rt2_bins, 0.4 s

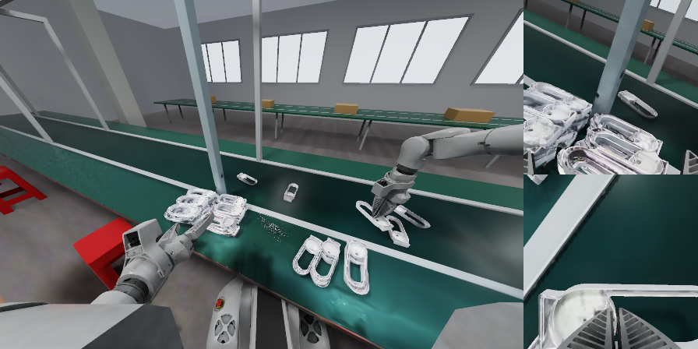R 342 -497 88, 0 1 -100, 96 26 1, 4. L 215 256 207, 94 -2 -35, 10 -95 30, 119. Base. Camera -117 26 611, 84 0 -55, 0 -100 0

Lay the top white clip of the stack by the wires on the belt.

0 130 98 113 128 129 69 255 128 128 128 128 128 128 3 128 128 128
